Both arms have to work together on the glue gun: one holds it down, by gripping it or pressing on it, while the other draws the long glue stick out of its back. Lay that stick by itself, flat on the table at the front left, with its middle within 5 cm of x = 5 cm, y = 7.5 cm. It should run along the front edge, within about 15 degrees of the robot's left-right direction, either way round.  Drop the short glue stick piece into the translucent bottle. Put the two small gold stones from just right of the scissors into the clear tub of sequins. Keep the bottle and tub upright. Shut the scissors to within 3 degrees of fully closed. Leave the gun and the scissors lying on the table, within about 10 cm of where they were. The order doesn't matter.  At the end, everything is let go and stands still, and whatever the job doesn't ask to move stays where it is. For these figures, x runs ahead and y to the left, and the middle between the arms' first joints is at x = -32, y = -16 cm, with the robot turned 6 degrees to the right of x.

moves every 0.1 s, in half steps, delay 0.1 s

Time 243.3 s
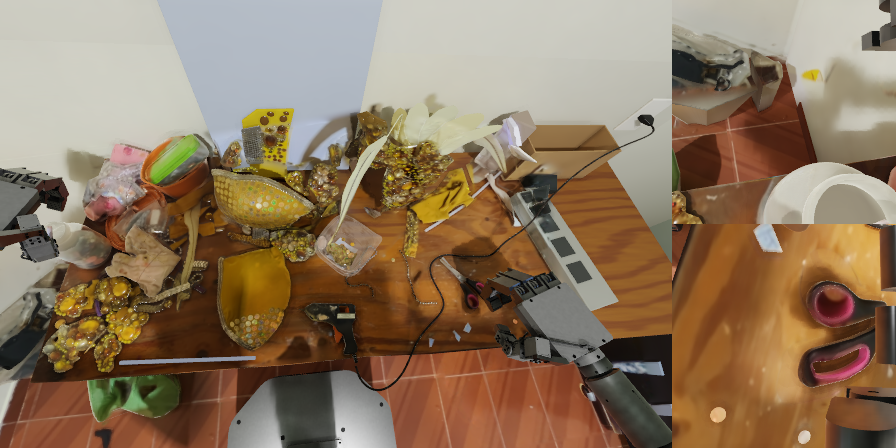C563 R600646275484599502485499401025e604623161 L380634306484597482454509588087e405622197

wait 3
L500500502
L499500504
hold
hold
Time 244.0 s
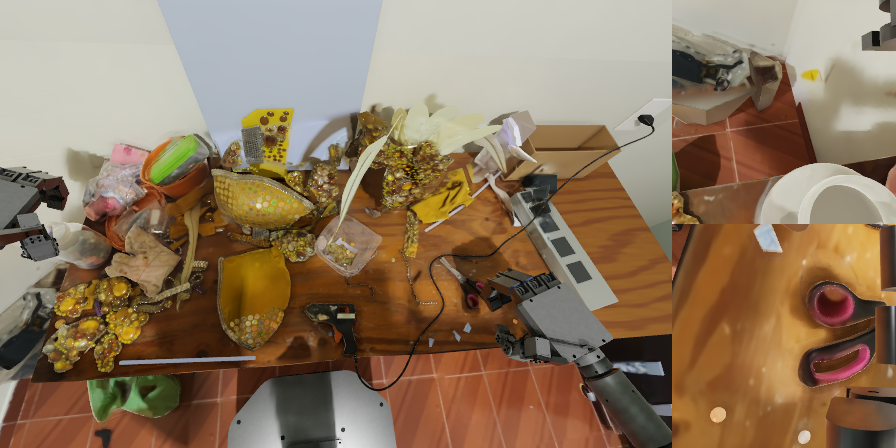C563 R600646275484599502485499401025e604623161 L380634307485597482454509588087e405622197

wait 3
L500500502
L499500504
hold
hold
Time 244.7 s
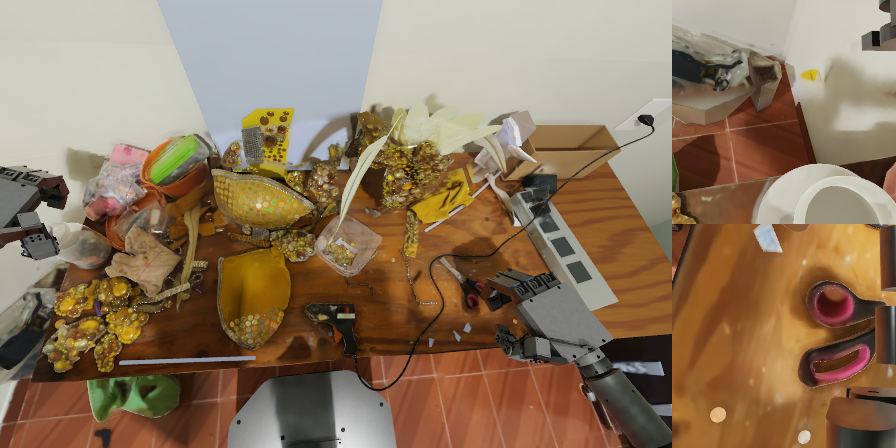C563 R600646275484599502485499401025e604623161 L380634307485597482454509588087e405622197

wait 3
L501500496
L502502492
L504502491
L504502491
L504500491
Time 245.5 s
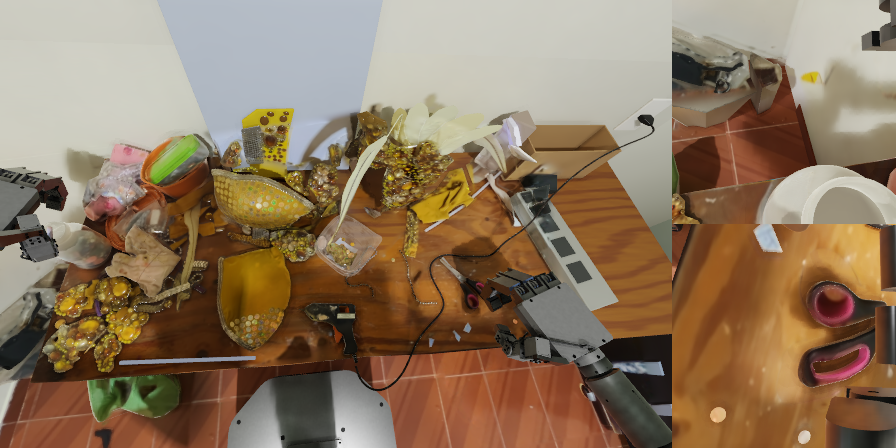C563 R600646275484599502485499401025e604623161 L380634306484597482454509588087e405622196

L504500491
L504500493
L501502494
L501502496
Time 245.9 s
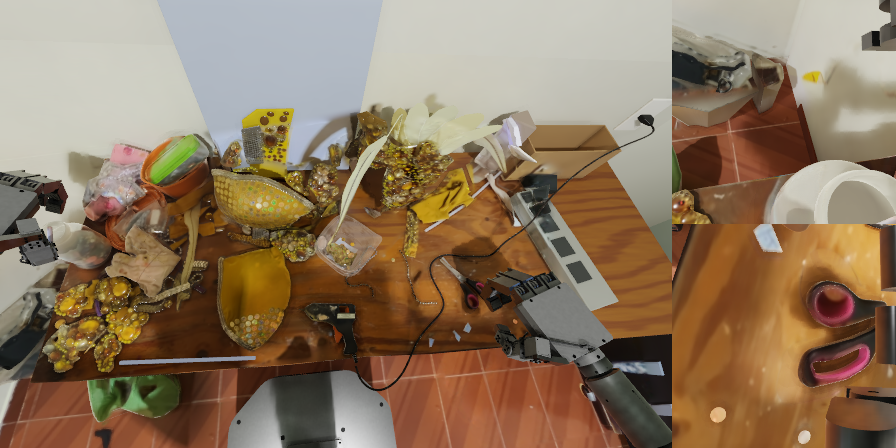C563 R600646275484599502485499401025e604623161 L380634304484597482454509588087e405623195

L500492498
L500484500
L500492502
L499498504
